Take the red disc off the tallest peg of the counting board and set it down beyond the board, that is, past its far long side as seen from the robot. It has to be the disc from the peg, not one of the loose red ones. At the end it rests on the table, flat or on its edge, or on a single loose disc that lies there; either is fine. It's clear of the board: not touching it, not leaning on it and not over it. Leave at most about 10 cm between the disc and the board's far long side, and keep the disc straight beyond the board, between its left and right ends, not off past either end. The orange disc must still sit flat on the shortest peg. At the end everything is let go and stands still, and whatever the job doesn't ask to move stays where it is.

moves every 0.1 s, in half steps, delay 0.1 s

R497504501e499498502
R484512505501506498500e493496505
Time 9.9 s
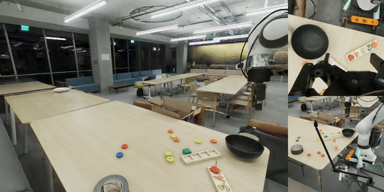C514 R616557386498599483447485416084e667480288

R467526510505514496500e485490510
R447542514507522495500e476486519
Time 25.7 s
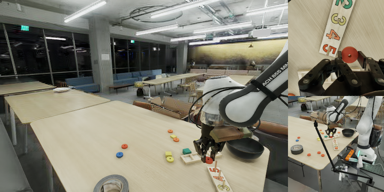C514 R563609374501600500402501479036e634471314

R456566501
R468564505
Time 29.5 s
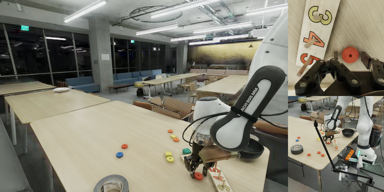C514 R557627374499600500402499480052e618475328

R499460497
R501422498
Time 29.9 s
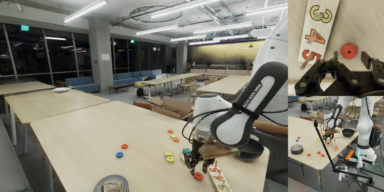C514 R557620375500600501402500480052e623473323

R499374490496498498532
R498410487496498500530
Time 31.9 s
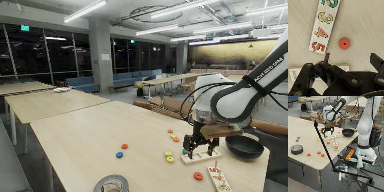C514 R556605374500600500402500479084e633471313

hold
hold
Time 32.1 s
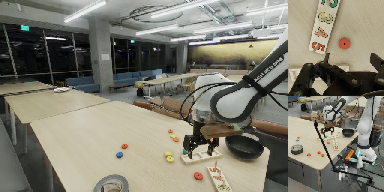C514 R556605374500600500402500479084e633471313

hold
hold
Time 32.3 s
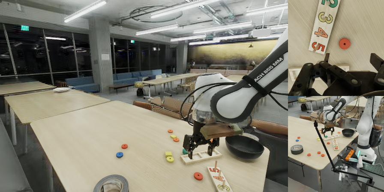C514 R556605374500600500402500479084e633471313

hold
hold
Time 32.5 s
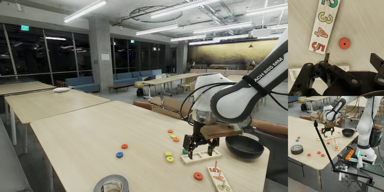C514 R556605374500600500402500479084e633471313

hold
hold
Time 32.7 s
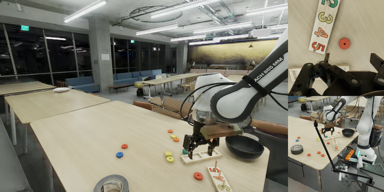C514 R556605374500600500402500479084e633471313

done
